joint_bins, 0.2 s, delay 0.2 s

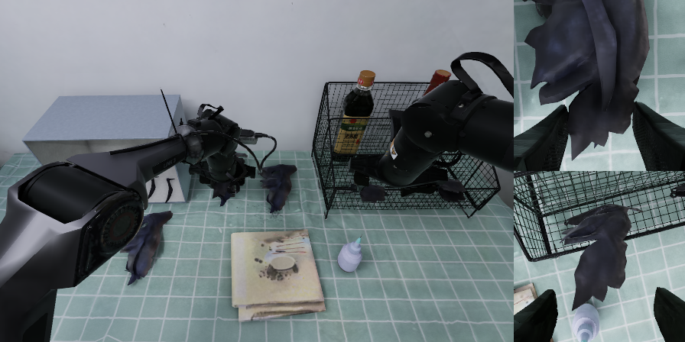R joints 23 92 -73 -18 62 45, 348 -200 182, 31 -12 -94, -24 -97 5, 69. L joints -28 129 -101 11 52 -30, 466 106 59, 29 6 -96, -3 -100 -7, 46. Camera 26 38 561, 69 -2 -72, -2 -100 1

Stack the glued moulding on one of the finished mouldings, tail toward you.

125 135 131 130 121 127 179 129 130 128 125 127 130 105
